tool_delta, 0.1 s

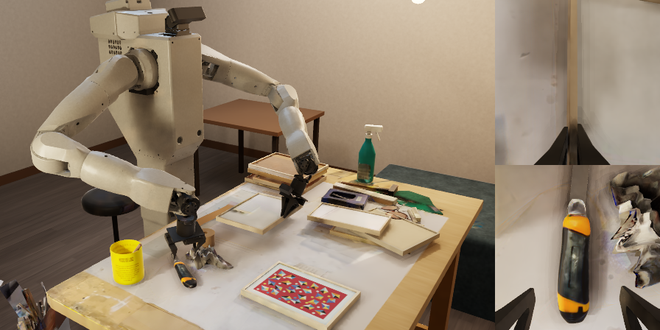R -202 815 1420, -12 96 25, 89 -1 45, 70. L 140 844 1756, -45 82 -36, -79 -18 58, 8. Camera 906, 0 34 94, 100 0 0

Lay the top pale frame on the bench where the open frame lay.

R500500500500500500501 L499506513498499500492
